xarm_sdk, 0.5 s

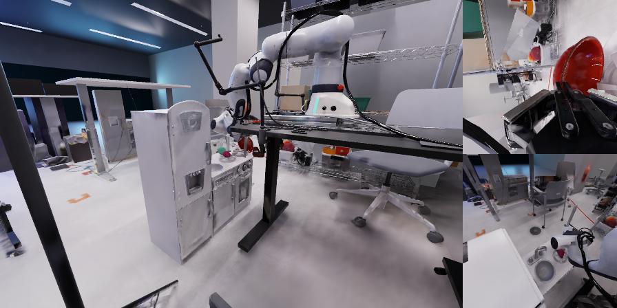R 607 -180 150, -6 -93 -37, 3 36 -93, 8. Camera -240 977 434, 62 -73 -29, -77 -64 0
arm.set_servo_cartesian([606.6, -180.5, 150.2, -111.4, 0.2, 176.5])
arm.set_gripper_position(76)

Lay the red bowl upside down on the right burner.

arm.set_servo_cartesian([606.9, -154.1, 134.1, -114.6, 0.0, 176.4])
arm.set_gripper_position(0)
